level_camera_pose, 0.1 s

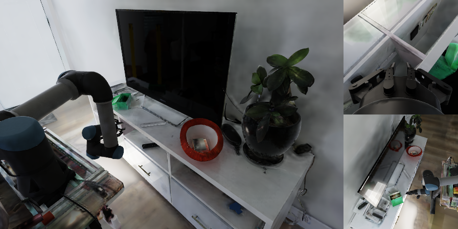R -386 751 1085, 41 44 80, -34 -74 58, 32. Camera 882, -3 53 85, 100 5 0
R404688521541544580466426558032

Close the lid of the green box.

R397683522533534588464419546032
